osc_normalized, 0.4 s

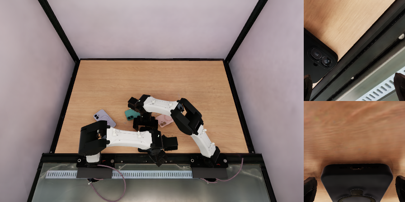R 179 39 17, -28 1 -96, -6 -100 0, 93. L 30 -5 57, 0 2 -100, -75 -67 -1, 93. Camera -162 10 962, 49 -1 -87, 0 -100 1

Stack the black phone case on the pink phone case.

[-0.002, 0.005, 0.000, 0.007, -0.006, 0.009, -0.13, 0.017, -0.004, -0.031, -0.008, 0.000, -0.003, -0.99]
